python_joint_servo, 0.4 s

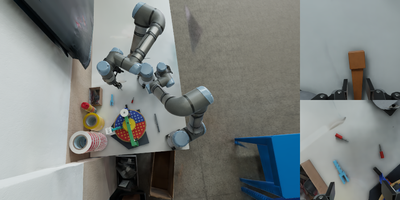R joints -54 -57 -122 -92 90 177, 286 -260 270, -1 0 -100, -63 77 1, 74. L joints -176 -112 -114 -42 88 -285, -108 -243 16, -4 -3 -100, -32 95 -2, 31. Camera 219 244 1429, -11 -24 -96, -91 42 0
right.servo_j([-0.937, -0.986, -2.122, -1.605, 1.573, 3.084])
right.gripper.move(0.074)
left.servo_j([-3.077, -1.961, -1.993, -0.729, 1.529, -4.977])
left.gripper.move(0.031)

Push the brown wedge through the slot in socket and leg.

left.servo_j([-3.077, -1.965, -1.995, -0.723, 1.529, -4.977])
left.gripper.move(0.000)
